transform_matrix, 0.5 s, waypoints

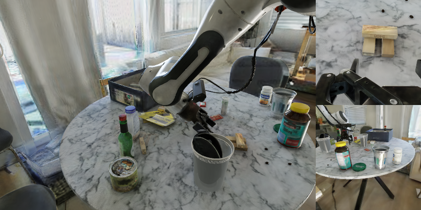R 500 -47 57, -55 -54 -64, -70 72 0, 88. Camera 122 503 499, 72 -53 -45, -61 -79 -3
matrix: -0.459 -0.696 -0.552 0.500 -0.444 0.718 -0.536 -0.047 0.769 -0.001 -0.639 0.057; gripper: 0.088

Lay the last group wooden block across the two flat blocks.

matrix: -0.591 -0.798 -0.114 0.537 -0.788 0.602 -0.128 0.049 0.171 0.014 -0.985 0.085
